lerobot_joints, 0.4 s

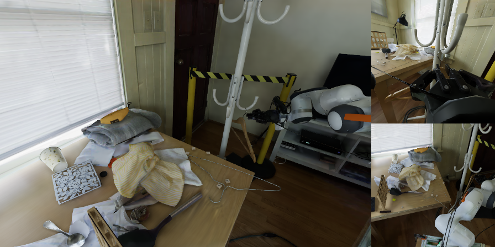R joints -26 74 -15 -56 98 80 46, 747 -178 132, 47 88 -3, 88 -46 11, 25. Camera 146 672 642, 72 -47 -52, -52 -85 5
{"j1.pos": -26.4, "j2.pos": 73.6, "j3.pos": -15.3, "j4.pos": -55.7, "j5.pos": 98.0, "j6.pos": 80.2, "j7.pos": 45.6, "grip.pos": 29}

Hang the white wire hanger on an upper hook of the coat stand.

{"j1.pos": -23.9, "j2.pos": 61.2, "j3.pos": -21.5, "j4.pos": -69.6, "j5.pos": 87.0, "j6.pos": 76.8, "j7.pos": 36.6, "grip.pos": 29}
